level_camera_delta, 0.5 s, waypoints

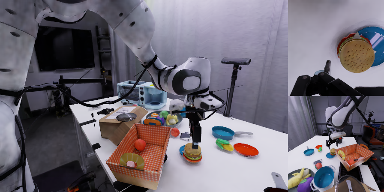R 196 357 522, 0 100 -2, 19 1 98, 88. Camera 446, -1 27 96, 100 4 0

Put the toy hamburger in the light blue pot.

R501536505502500501500
